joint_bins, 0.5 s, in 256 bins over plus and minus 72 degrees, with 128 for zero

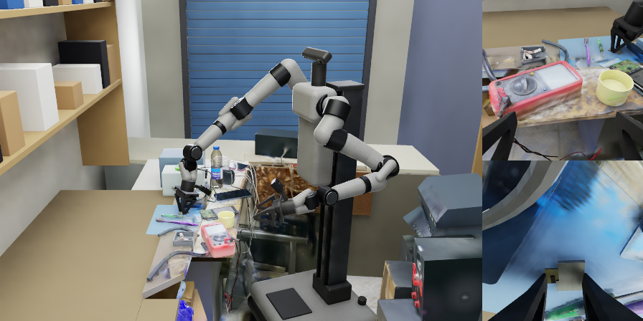R joints -52 -1 -59 -30 -108 -46 -11, 547 -73 13, 25 7 -97, -24 97 0, 31. L joints 57 39 38 -142 33 7 -35, 342 249 120, 83 -49 -26, -51 -86 0, 86. Camera 920 1636 866, -33 -88 -34, -94 35 0

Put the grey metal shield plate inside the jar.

109 147 106 98 173 125 110 38 128 128 128 128 128 128 128 246
